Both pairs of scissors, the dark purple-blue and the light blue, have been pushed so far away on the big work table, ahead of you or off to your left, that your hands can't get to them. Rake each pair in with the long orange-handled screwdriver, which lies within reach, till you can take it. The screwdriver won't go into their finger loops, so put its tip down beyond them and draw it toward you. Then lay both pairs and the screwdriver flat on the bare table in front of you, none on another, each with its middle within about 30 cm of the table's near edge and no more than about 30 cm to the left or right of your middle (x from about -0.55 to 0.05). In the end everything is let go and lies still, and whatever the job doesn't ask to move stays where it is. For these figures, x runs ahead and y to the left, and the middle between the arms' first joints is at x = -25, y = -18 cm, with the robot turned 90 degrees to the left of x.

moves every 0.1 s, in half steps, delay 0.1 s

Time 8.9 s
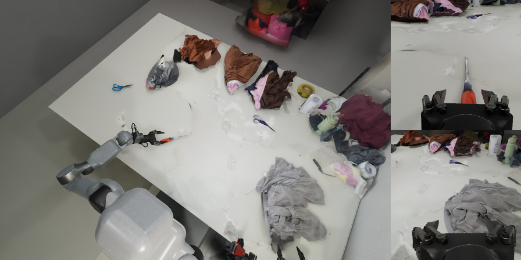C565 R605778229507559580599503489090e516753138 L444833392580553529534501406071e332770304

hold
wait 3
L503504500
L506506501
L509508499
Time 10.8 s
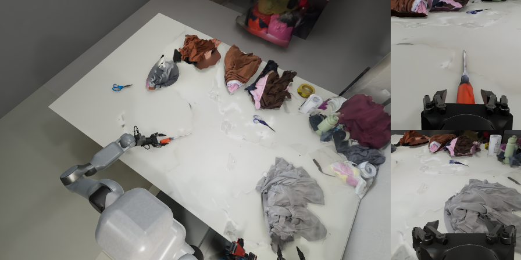C565 R605778229507559580599503489090e516753138 L447838392579553530535501406068e334773304

L502512499
L502512499
L500512497
L499512498
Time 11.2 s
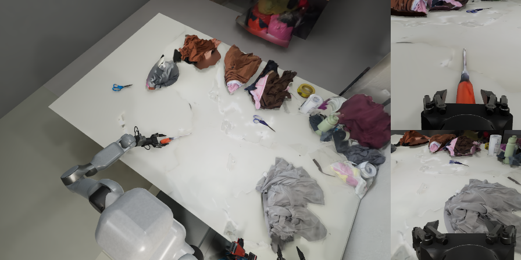C565 R605778229507559580599503489090e516753138 L447839392579553530535501406068e335774304

L500512500
L502512499498500501492
L502512496498502501492
L500512497499502498494
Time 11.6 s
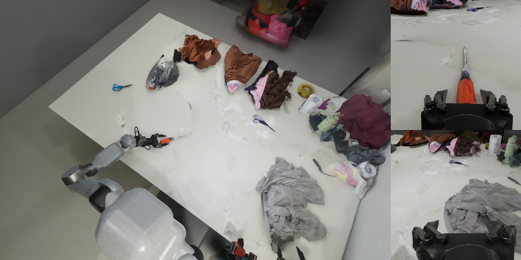C565 R605778229507559580599503489090e516753138 L447841392579553530535501406064e335775304

L499512498
L499514498
L500512497
L502512496
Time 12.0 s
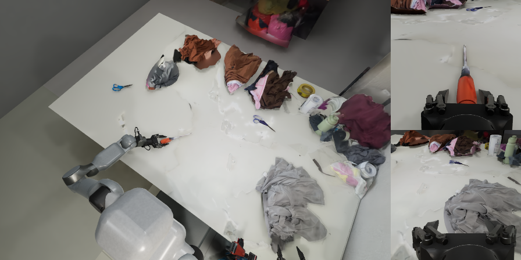C565 R605778229507559580599503489090e516753138 L447842392580552530535501406060e336776304

L501516494
L499520496
L500500500500500500500
L500500500
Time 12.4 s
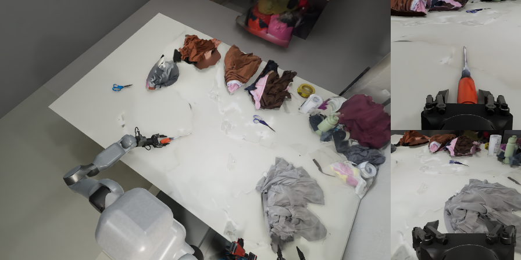C565 R605778229507559580599503489090e516753138 L447842392580551530534501406060e336776304

hold
hold
L500494500500500500481
L500484500500500500481
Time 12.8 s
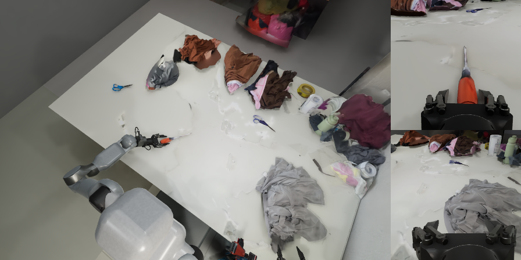C565 R605778229507559580599503489090e516753138 L447842392580551530535501406055e336776304

L500486500500500500460
L502492499500500500460
L500500500500500500465
L500500500500500500466
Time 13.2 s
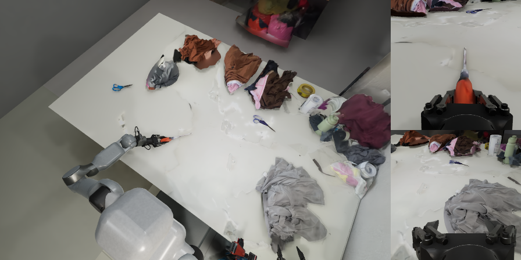C565 R605778229507559580599503489090e516753138 L447841392580552530535501406034e335775304

L500500500500500500466
L500500500500500500466
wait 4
L500488500
L500476500
L501466502
L504462502
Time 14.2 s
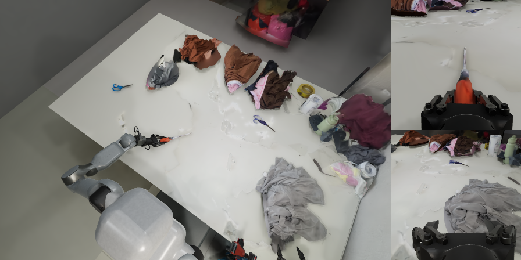C565 R605778229507559580599503489090e516753138 L447838392580552530535501406034e335774304

L504476502
L504488502
L503494500
L503494500
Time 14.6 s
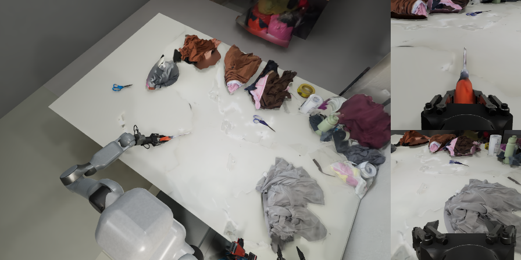C565 R605778229507559580599503489090e516753138 L447835392580552530535501406034e334773304

L504494502
L502494503
L501496502
hold
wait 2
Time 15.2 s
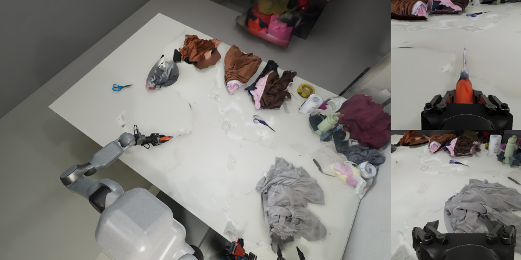C565 R605778229507559580599503489090e516753138 L447835392580552530535501406034e334773304

hold
L500472500
L500446503
L480424530496490491490
L458424551490480483490
L432450577482466476490
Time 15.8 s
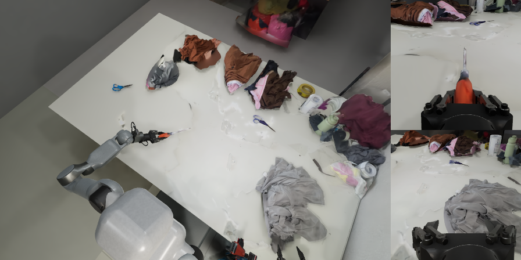C565 R605778229507559580599503489090e516753138 L445823396581549533539496408034e332771303

L421472592478458469490
L417490593475456469490
L421486592475454469490
L428482588476454468490
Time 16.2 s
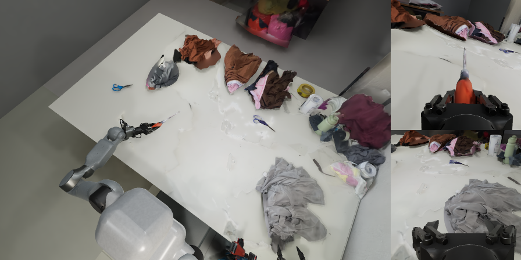C565 R605778229507559580599503489090e516753138 L428817415578537551562468429034e336778297

L430482581476456468490
L433482578476456468490e523526498
L435480577478456467490e520520503
L437484573478458469490
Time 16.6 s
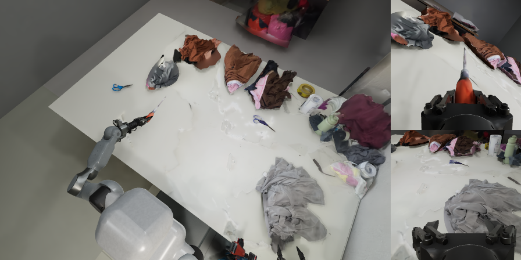C565 R605778229507559580599503489090e516753138 L416813430568531567570445455034e342785295

L439486572476458468490
L442480572478456467490e531524515
L442480570478456467490e524512522
L444484569478460469490
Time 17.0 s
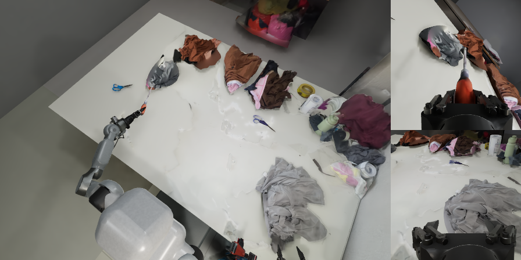C565 R605778229507559580599503489090e516753138 L402810446548530582562422493034e350792298

L443482571476458468490
L440478574478456467490e540512545
L442476572480456465490e536502553
L440482574478458469490
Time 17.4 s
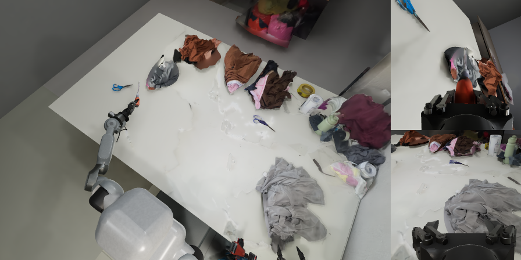C565 R605778229507559580599503489090e516753138 L390807458531535589541411520034e357794305

L442480577476460468490
L434476583478458467490
L429476586478456467490
L426476592478458467490
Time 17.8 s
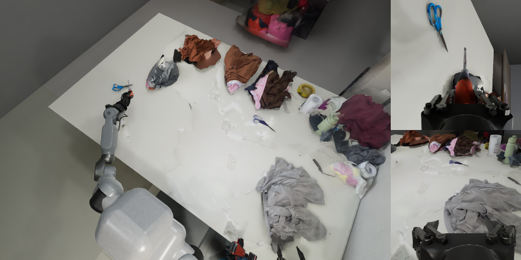C565 R605778229507559580599503489090e516753138 L375804476510547588505412547034e369790323

L426474596478458467490
L435502587482466476490
L451530578487478482490
L471560551490490490490
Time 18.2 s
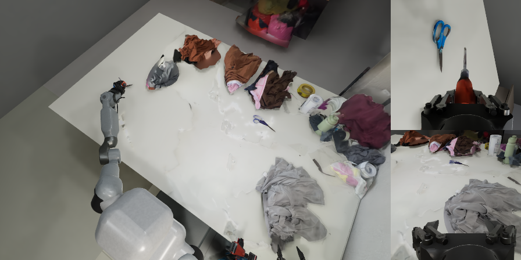C565 R605778229507559580599503489090e516753138 L363801492500555583479419554034e376779341

L485564533495496496490
L495544514
L500518503
hold
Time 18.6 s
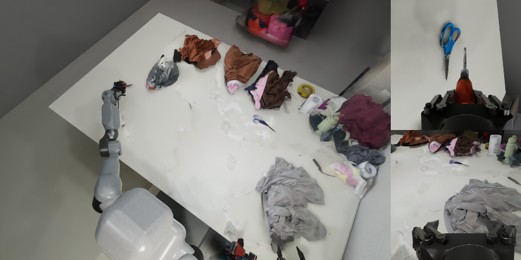C565 R605778229507559580599503489090e516753138 L360812497499559581474422556034e378770348

L500494503
L498496501
hold
hold
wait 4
